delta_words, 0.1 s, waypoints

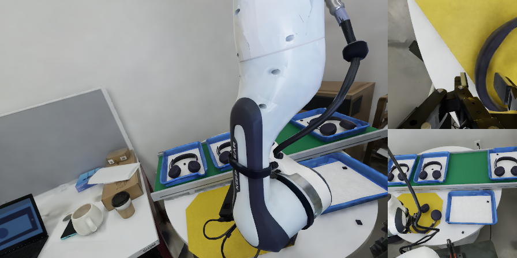R 91 551 330, -1 100 2, 48 -1 88, 40. Camera 599, -10 40 91, 97 24 0

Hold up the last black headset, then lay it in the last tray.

R right 4 down 21 away 4 ccw 1 close 1
